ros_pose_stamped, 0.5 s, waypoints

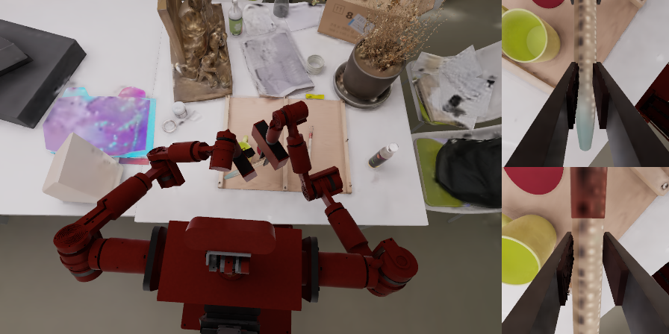R 386 -74 138, -6 8 -99, -82 -57 1, 21. L 336 0 196, 9 -14 -99, -82 -57 1, 11. Camera -2 -32 1166, 33 1 -94, 6 -100 1
right_pose: {position: {x: 0.3856, y: -0.0736, z: 0.1382}, orientation: {x: -0.884, y: 0.465, z: 0.047, w: 0.022}}
right_gripper: {position: 0.0212}
left_pose: {position: {x: 0.3361, y: 0.0001, z: 0.1964}, orientation: {x: 0.882, y: -0.464, z: 0.074, w: 0.042}}
left_gripper: {position: 0.0114}

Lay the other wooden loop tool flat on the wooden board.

right_pose: {position: {x: 0.4213, y: -0.1095, z: 0.1190}, orientation: {x: -0.916, y: 0.399, z: 0.026, w: 0.031}}
right_gripper: {position: 0.0000}
left_gripper: {position: 0.0105}
